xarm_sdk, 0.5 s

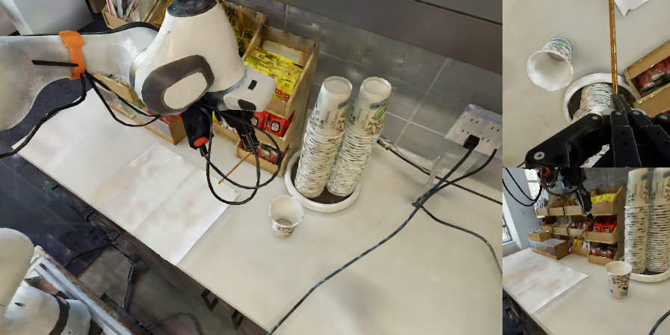R 544 -219 272, 17 -19 -97, 60 80 -5, 1. Camera 170 -472 836, 47 32 -82, 57 -83 0
arm.set_servo_cartesian([543.8, -218.6, 272.4, -177.2, 14.5, 143.8])
arm.set_gripper_position(8)

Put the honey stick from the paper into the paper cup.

arm.set_servo_cartesian([552.8, -292.4, 275.4, -177.4, 25.3, 140.4])
arm.set_gripper_position(0)
